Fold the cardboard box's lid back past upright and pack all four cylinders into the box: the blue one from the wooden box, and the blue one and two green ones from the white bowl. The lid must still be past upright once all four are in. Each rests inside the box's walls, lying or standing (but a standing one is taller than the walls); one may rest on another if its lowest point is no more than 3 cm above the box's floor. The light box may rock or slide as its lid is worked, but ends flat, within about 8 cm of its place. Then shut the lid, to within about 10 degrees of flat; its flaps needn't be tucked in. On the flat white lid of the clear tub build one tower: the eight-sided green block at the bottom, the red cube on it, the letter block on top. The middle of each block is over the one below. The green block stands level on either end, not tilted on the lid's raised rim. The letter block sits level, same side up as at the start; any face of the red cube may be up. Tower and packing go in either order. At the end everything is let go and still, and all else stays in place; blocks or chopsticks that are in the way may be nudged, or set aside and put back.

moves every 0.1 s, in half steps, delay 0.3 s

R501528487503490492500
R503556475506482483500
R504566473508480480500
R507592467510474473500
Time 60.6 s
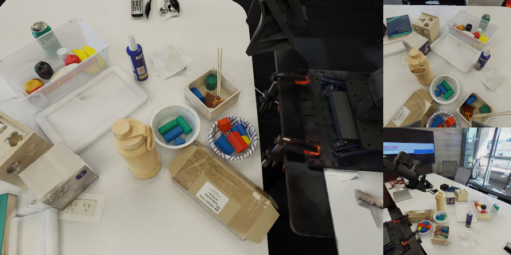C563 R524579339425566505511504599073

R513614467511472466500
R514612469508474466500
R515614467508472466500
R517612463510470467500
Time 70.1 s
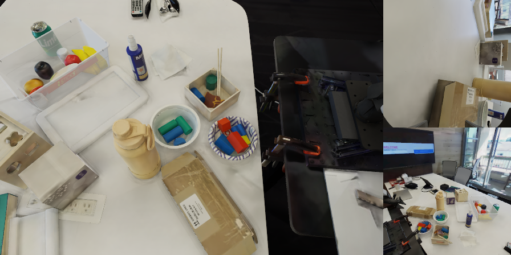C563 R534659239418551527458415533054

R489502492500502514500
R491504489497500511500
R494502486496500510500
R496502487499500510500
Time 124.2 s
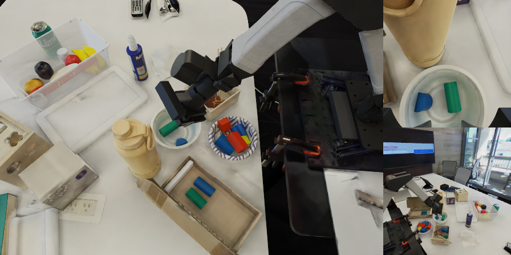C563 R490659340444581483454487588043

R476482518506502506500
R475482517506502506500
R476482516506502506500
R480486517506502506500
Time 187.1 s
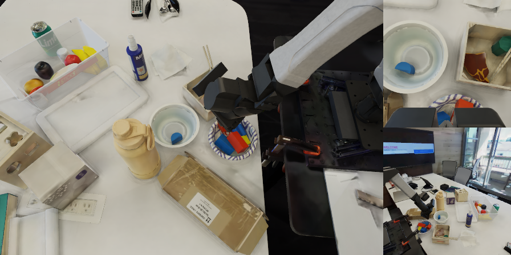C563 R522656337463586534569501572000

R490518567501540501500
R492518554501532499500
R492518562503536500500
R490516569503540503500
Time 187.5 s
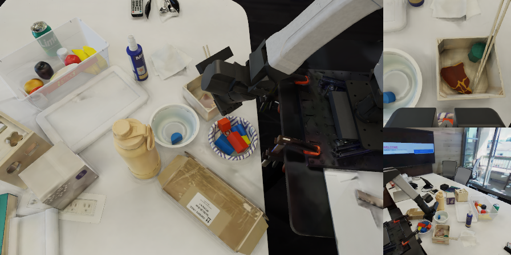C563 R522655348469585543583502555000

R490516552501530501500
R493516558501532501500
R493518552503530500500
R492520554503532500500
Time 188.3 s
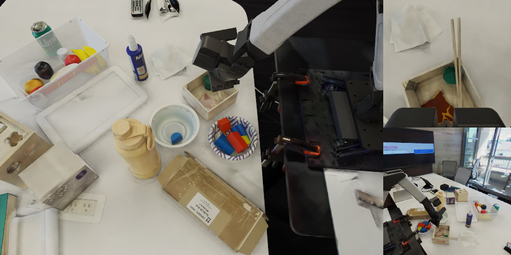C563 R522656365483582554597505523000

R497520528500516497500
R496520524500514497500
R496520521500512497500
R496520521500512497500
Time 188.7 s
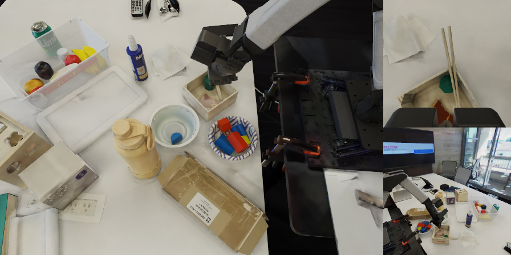C563 R522656369486582556599506515000

R496520521500512497500
R499520516500508497500
R499520510500506497500
R499520504
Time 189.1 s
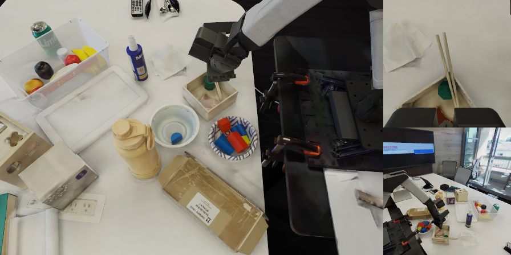C563 R521656372489582557599507509000

R499520504
R499520504
R499520504500500494500
R500516503
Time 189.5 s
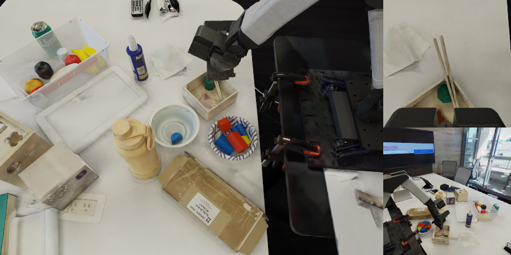C563 R521656373490581557599508506000

R500508503
hold
hold
hold
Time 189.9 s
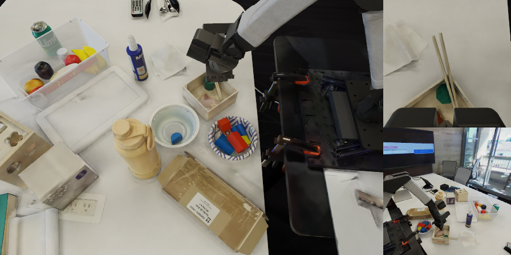C563 R521659374492582557600506506000

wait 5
R504502524504486501540
R507502547508472503540
R520504537506474497540
R540510525503468489540
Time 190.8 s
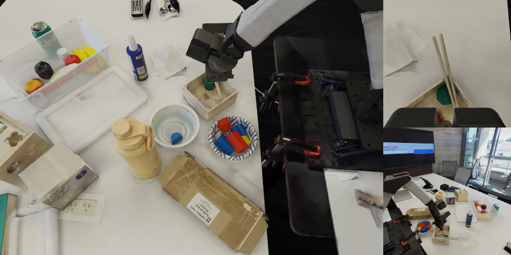C563 R520658375491581558600507506004

R524502521504464496526
R516496521504462499514
R518494510503470494500
R514490506501472496500
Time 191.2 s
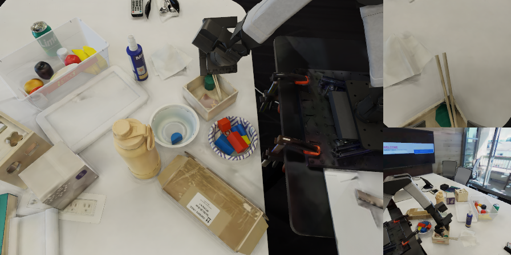C563 R521659383484578561599509514060

R506486503503474500500
R507486507501476501500
R509486506501480501500
R506484506501480501500
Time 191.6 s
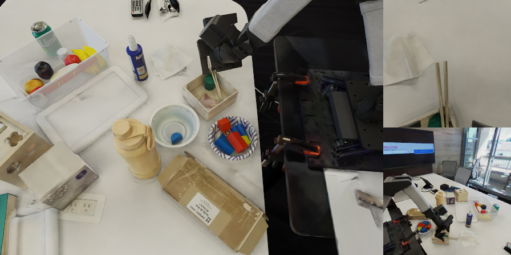C563 R522661389476576560596507529074

R504484504501480504500
R504484504501480504500
R507486499500484503500
R504484493500488503500
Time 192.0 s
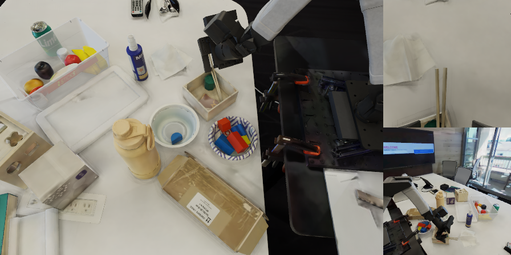C563 R523661392472575560593507536074

R500484489500490503500
R500482489500492503500
R500482489500494506500
R500482489500494506500
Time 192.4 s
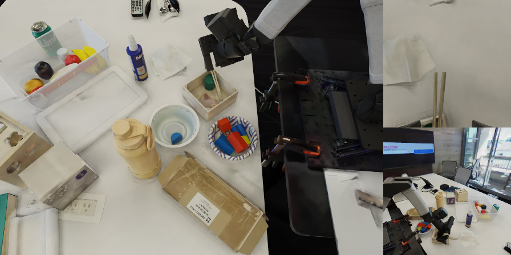C563 R523661394469575559591506540074

R497484492
R496486496
R497492497
hold
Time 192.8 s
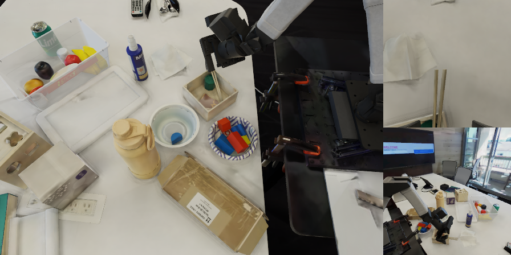C563 R524660393467575558590507542074

hold
hold
hold
hold
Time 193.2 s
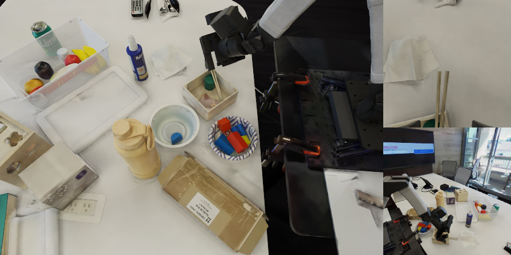C563 R523659393465574558590508543074

R504514496499500496500
R508526494497502494500
R513532493496502493500
R516540493496502490500
R517544491494502489500
R518546493494502489500
R520546491494502489500
R520546491494502489500
R520548491494502489500
R520546491494502489500
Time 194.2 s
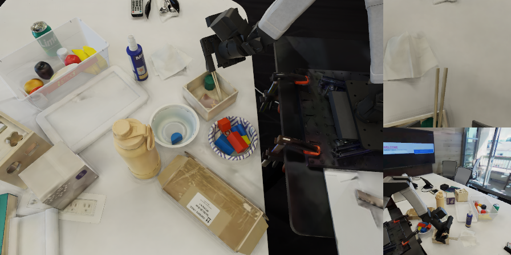C563 R524661392466575557590507543074

R517540491496502490500
R514536494496502493500
R514534494496502493500
R514534494496502493500
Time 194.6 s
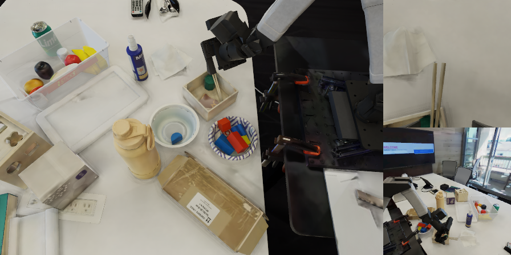C563 R525663392468576556590506543074

R516534493496502493500
R516534493496502493500
R511528494496502493500
R506514497
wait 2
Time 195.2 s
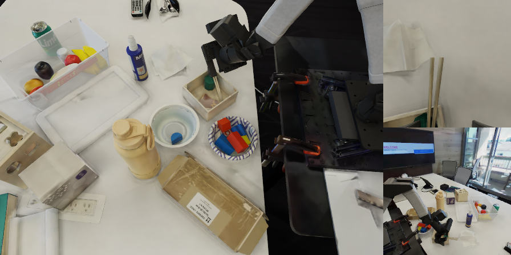C563 R526665391469577555590505543074

R497498503
R497498503
R494496503
R494496503
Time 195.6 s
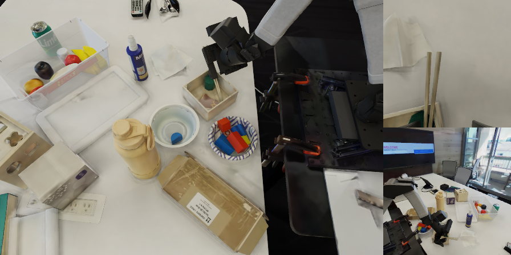C563 R527667390471579554590504543074

R494496506
R494496506
R496496504
hold
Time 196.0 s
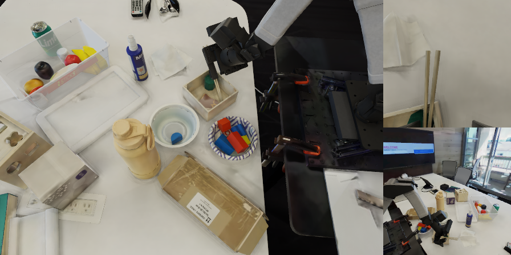C563 R528668390471579554590504542074

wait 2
R503500503
R507500504
R510502507500498497500
R513502510
R513502510
R511502506
R507502501
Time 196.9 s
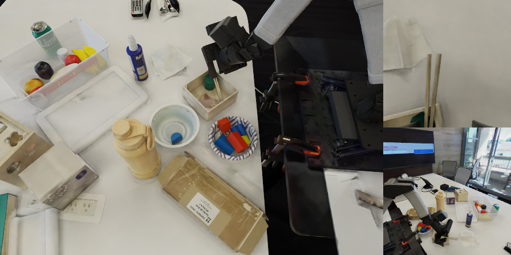C563 R527667391471579555591504542074

R506502500
R506502500
R506502500
R506502500
R504502499
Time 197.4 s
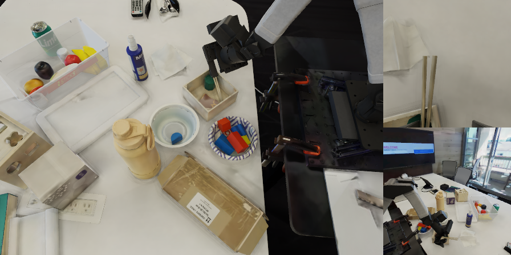C563 R528667392472579555591504541074

R503502497
R503502497
R503502497
R506502497
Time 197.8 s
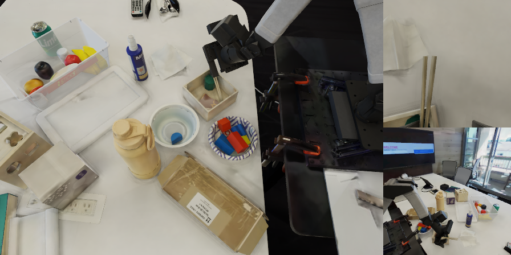C563 R528667392472579555591503542074

R506502497
R506502497
R504500499
R501500499
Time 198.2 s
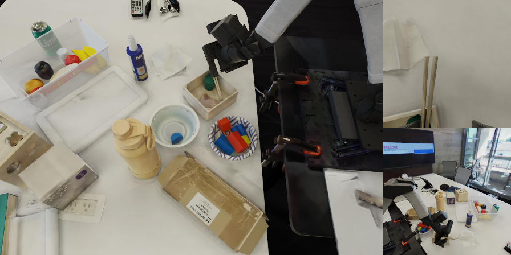C563 R528667392471579555590503543074

hold
R503504497499502499500
R503510494
R504514493496502499500
R504514493
R504514493
R503512494
R504510496
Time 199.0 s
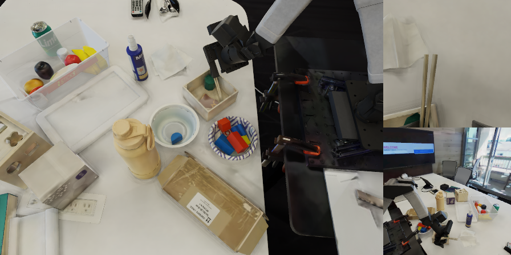C563 R528668392472579554590503543074

R504510496
R504510496
R503508497
R501504499
R501502499
hold
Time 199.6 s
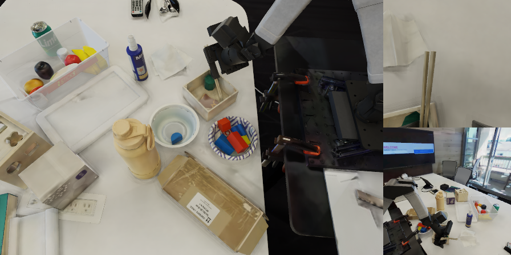C563 R529669391472580554590503543074

hold
hold
R494504492501496499500
R490504484
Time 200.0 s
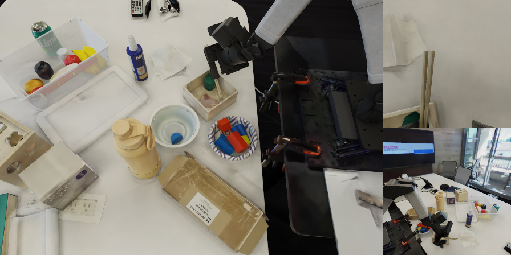C563 R529669391472580553591503542074

R486504480500494500500
R484504479500494500500
R482506476500492500500
R483506477500492500500
R484506482501494501500
R484506485
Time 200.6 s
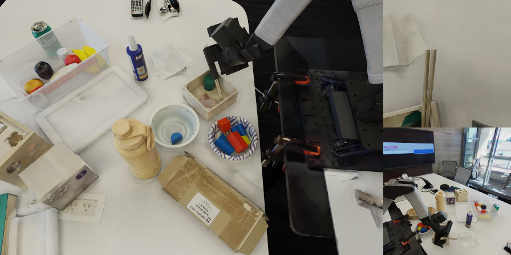C563 R528669391472580553591504542074

R487506490501498501500
R492506497500502503500
R492506497
R492506497
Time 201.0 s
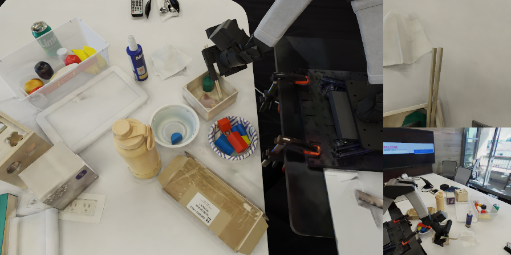C563 R527669389471579553590504543074

R493506496
R493506496
R493506496
R493506496
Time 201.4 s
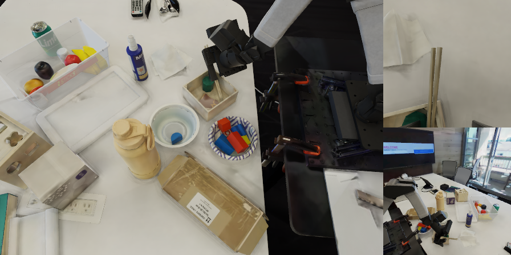C563 R527669389471579553591505542074

R494504497
R494504497
R484504487503496500500
R477504477504494501500
R473504476503494503500
R474504475501494504500
R476504479
R477504480501496504500
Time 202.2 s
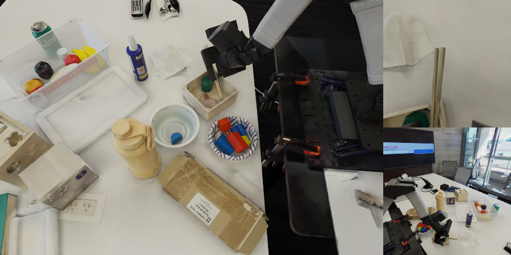C563 R525669388470578554591506542074

R483504486
R489504492
R467468504506498511500
R441430514510498521500
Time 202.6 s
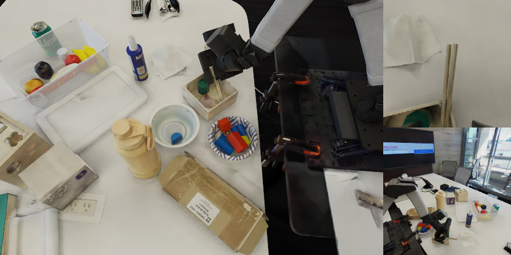C563 R523669386468577555590507543074

R427404517513498527500
R412380520516498532500
R418400506517504525479
R432432492516508515479
R450460485514514508492
